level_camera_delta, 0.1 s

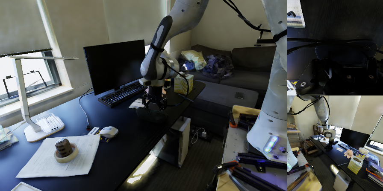R 32 455 708, -11 99 -10, 91 6 -42, 75. Camera 499, -2 44 90, 100 5 0

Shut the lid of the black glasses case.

R501433493500500498499
